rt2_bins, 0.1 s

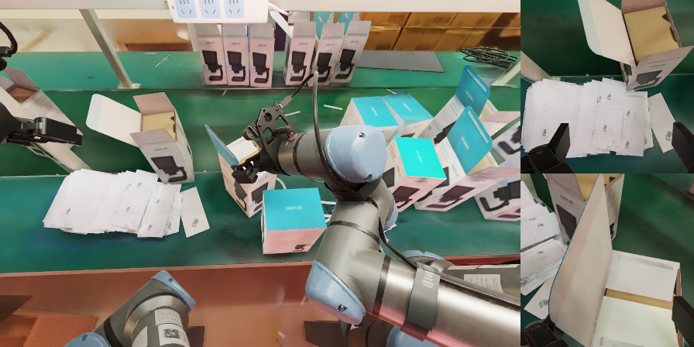R 405 14 314, 51 52 -68, 75 -66 6, 87. L 371 375 419, 48 1 -88, 0 -100 -2, 88. Camera 73 2 755, 54 -4 -84, -4 -100 2

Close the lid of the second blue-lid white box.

0 135 114 124 133 137 117 0 128 128 128 128 128 128 0
